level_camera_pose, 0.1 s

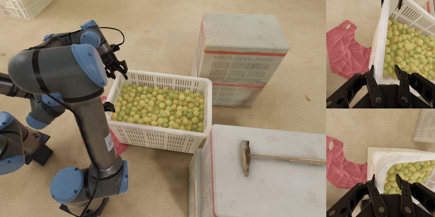R -227 794 752, 39 88 -27, 92 -40 0, 56. L -263 786 532, 37 86 36, 92 -39 0, 56. Camera 1073, 0 82 57, 100 0 0
R443698438539588473592460500056 L434696383537586536592461500056

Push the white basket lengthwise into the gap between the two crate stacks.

R442699438539588473592460499056 L433696383537586536592461499056
